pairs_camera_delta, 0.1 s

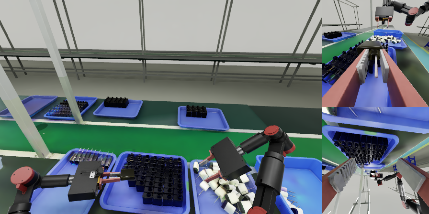R 188 271 588, -71 63 33, 5 51 -86, 68. L -184 294 584, 96 6 26, 20 48 -85, 17. Base. Camera 709, 1 -86 -51

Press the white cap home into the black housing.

R: rotation rx=+0.1 ry=+0.0 rz=-0.1 grip=+2 | L: position x=-52 y=+5 z=+2 rotation rx=-0.9 ry=-4.2 rz=+1.4 grip=-17 | base forward=+0 left=+0 turn_left=+0.0
